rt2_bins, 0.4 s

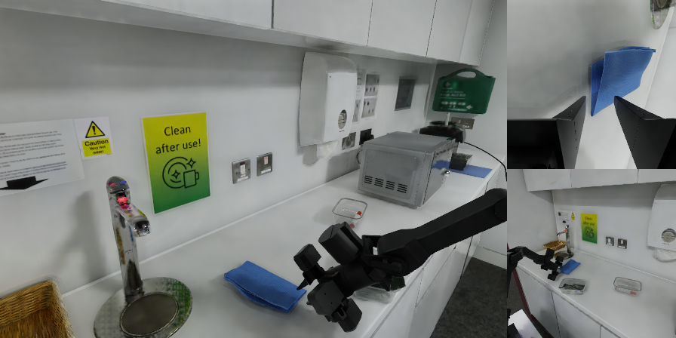R 484 239 44, 67 17 -72, 70 19 69, 35. Camera 150 669 527, 74 -59 -31, -62 -78 1

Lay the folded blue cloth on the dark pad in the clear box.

0 130 129 121 128 128 128 154
